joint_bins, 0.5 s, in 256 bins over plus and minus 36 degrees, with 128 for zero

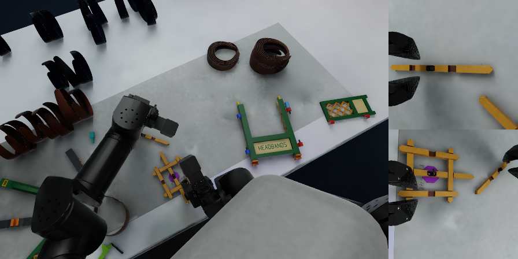R joints 3 -19 40 -124 -70 49 -76, 308 -32 42, 50 3 -87, 7 -100 0, 19. L joints -63 8 -81 -50 -43 5 -74, 564 71 29, 18 18 -97, -70 71 0, 30. Camera 165 21 872, 34 -17 -93, -44 -90 0

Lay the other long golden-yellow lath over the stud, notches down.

128 128 128 128 128 128 128 51 129 122 127 143 128 123 136 83
